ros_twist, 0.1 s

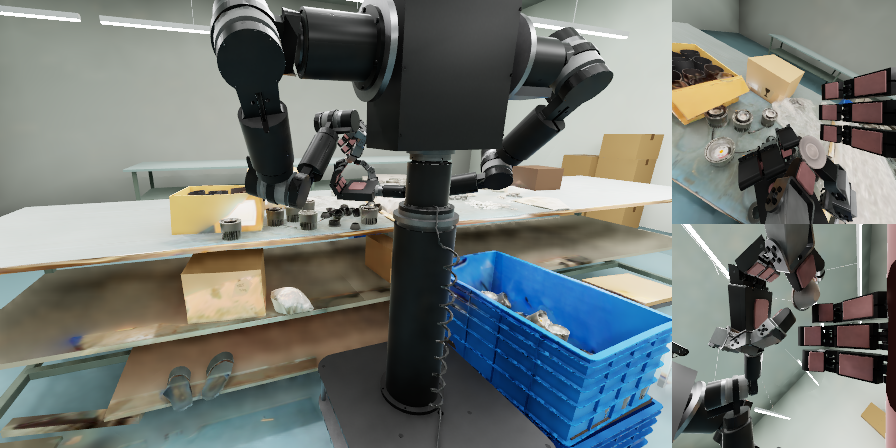R 528 25 273, 82 1 58, -4 100 3, 27, tips -23 92 161, -25 131 159, -40 137 123, -36 158 99. L 526 24 297, 8 -58 -81, -98 9 -16, 63, tips -22 -98 158, -20 -163 175, -26 -184 149, -25 -203 121. Camera -733 517 389, 91 -32 -28, -33 -94 0

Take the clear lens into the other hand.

right_twist: {linear: {x: 0.000, y: 0.000, z: 0.000}, angular: {x: 0.00, y: 0.00, z: 0.00}}
right_gripper: {position: 0.026}
right_thumb: {thumb_x: 0.000, thumb_y: 0.000, thumb_z: 0.000}
right_index: {index_x: 0.000, index_y: 0.000, index_z: 0.000}
right_middle: {middle_x: 0.000, middle_y: 0.000, middle_z: 0.000}
right_ring: {ring_x: 0.000, ring_y: 0.000, ring_z: 0.000}
left_twist: {linear: {x: -0.002, y: -0.001, z: -0.009}, angular: {x: -0.02, y: 0.02, z: 0.00}}
left_gripper: {position: 0.062}
left_thumb: {thumb_x: 0.000, thumb_y: 0.000, thumb_z: 0.000}
left_index: {index_x: 0.000, index_y: 0.000, index_z: 0.000}
left_middle: {middle_x: 0.000, middle_y: 0.000, middle_z: 0.000}
left_ring: {ring_x: 0.000, ring_y: 0.000, ring_z: 0.000}
